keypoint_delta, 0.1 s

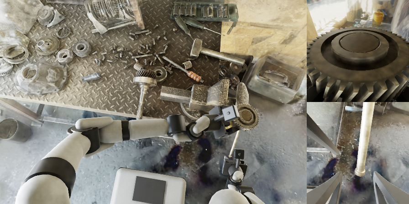R 378 1134 118, 8 76 65, 99 -1 -10, 44. L 302 768 210, 96 26 13, 14 -3 -99, 52. Camera 1000, 0 94 34, 100 0 0

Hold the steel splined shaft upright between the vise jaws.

R500501498494501499503501499 L533462560501449539514445458
